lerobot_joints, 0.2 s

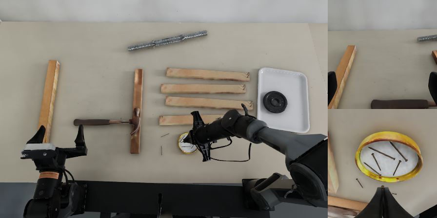R joints 32 90 -30 61 32 55, 173 -84 58, -1 52 -86, -98 -19 -10, 1. L joints 1 0 0 -1 18 2, 181 305 190, 96 3 -27, 2 -100 -5, 106. Camera 1 4 851, 34 -1 -94, -2 -100 0
{"right_j1.pos": 31.7, "right_j2.pos": 90.5, "right_j3.pos": -29.6, "right_j4.pos": 61.5, "right_j5.pos": 31.6, "right_j6.pos": 55.0, "right_grip.pos": 1, "left_j1.pos": 1.0, "left_j2.pos": -0.4, "left_j3.pos": 0.3, "left_j4.pos": -1.4, "left_j5.pos": 18.4, "left_j6.pos": 2.5, "left_grip.pos": 100}

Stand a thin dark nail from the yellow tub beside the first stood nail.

{"right_j1.pos": 35.8, "right_j2.pos": 87.9, "right_j3.pos": -29.7, "right_j4.pos": 55.9, "right_j5.pos": 25.8, "right_j6.pos": 52.3, "right_grip.pos": 0, "left_j1.pos": 1.0, "left_j2.pos": -0.4, "left_j3.pos": 0.3, "left_j4.pos": -1.4, "left_j5.pos": 18.4, "left_j6.pos": 2.5, "left_grip.pos": 100}
